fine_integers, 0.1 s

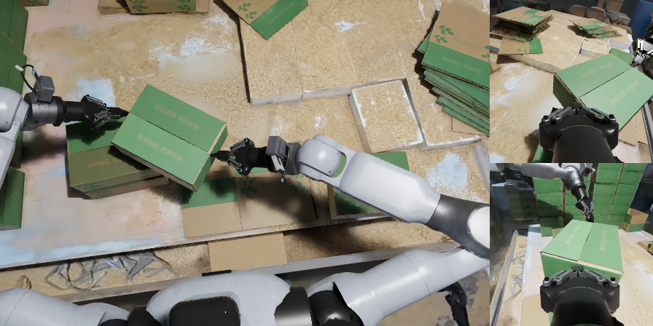R 408 -10 301, 30 82 -48, 95 -30 8, 0. L 558 207 299, 15 -75 -65, -93 -32 15, 0. Camera 112 -58 1208, 28 -4 -96, -13 -99 0
40762,-984,30111,-18338,-14097,-11554,0,55762,20677,29867,20151,-13300,7890,0

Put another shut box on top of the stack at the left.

42059,-24,30704,-18548,-13951,-11770,0,54975,21136,30378,20096,-13245,7938,0
